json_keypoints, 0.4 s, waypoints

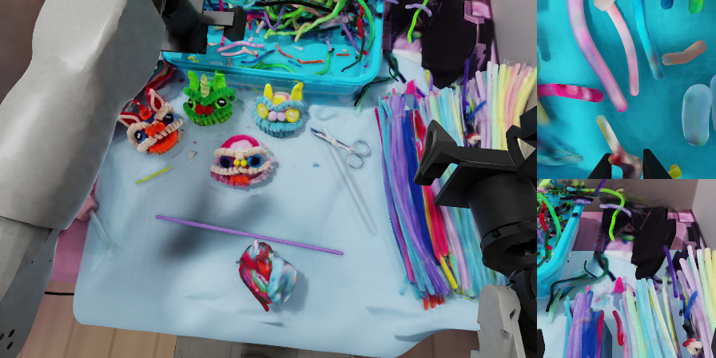R 448 -253 153, 93 -1 -36, -2 -100 -1, 89. L 663 145 27, 28 -8 -96, -96 6 -28, 17. Camera 253 -38 510, 31 6 -95, 9 -100 -4
{"right": {"points": [335.9, -251.6, 195.8, 448.8, -198.5, 153.3, 446.9, -307.6, 152.1]}, "left": {"points": [629.6, 154.9, 141.4, 645.3, 146.6, 21.2, 680.9, 144.2, 31.8]}}

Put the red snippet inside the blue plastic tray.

{"right": {"points": [337.8, -251.4, 197.8, 450.8, -198.3, 155.3, 448.9, -307.4, 154.1]}, "left": {"points": [634.9, 152.8, 136.9, 653.6, 143.1, 17.6, 685.3, 140.8, 27.4]}}
